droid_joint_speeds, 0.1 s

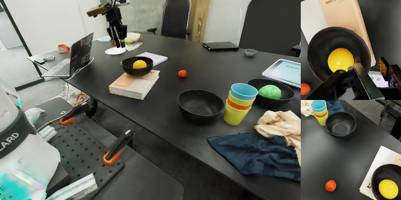R joints 15 34 21 -99 -24 123 47, 547 321 189, 0 -19 -98, -1 98 -19, 35. Camera 57 -314 405, 60 54 -59, 65 -76 -2

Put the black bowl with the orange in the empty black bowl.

[0.03, 0.10, -0.02, 0.08, -0.02, 0.02, 0.01, 0.60]
